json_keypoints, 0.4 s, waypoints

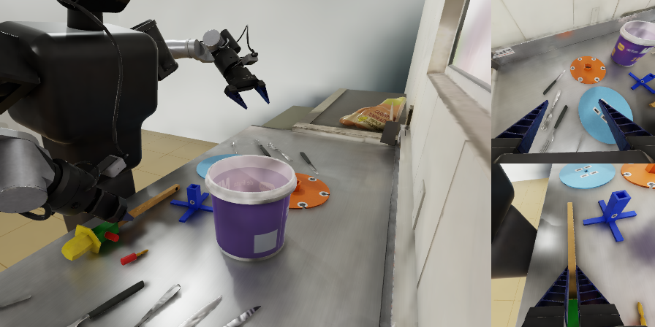R 148 -90 21, -7 72 -69, 100 3 -6, 14. L 244 426 202, 76 -29 -59, -37 -93 -2, 103. Camera 666 -477 424, -42 81 -41, 89 46 0
{"right": {"points": [156.3, -176.4, 104.4, 131.2, -91.0, 22.2, 165.1, -89.9, 20.0]}, "left": {"points": [153.4, 460.3, 272.9, 221.4, 368.7, 201.0, 266.9, 483.4, 203.8]}}

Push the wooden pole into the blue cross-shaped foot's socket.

{"right": {"points": [219.7, -216.5, 216.2, 191.0, -131.1, 136.4, 210.6, -130.6, 132.4]}}
